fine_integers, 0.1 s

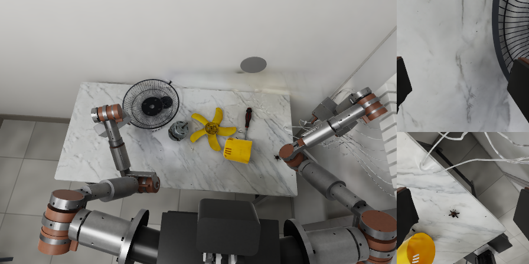R 464 -446 219, 2 2 -100, -71 -70 -3, 72. L 460 440 96, 26 -2 -97, 60 -78 18, 72. Camera -24 54 1246, 39 2 -92, 6 -100 1
46432,-44574,21922,-28742,11966,-230,7179,45965,44021,9552,28472,9884,3653,7174

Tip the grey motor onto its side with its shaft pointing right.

46532,-44401,22124,-28729,11938,-217,7163,46783,42297,10193,28673,7304,3504,7174
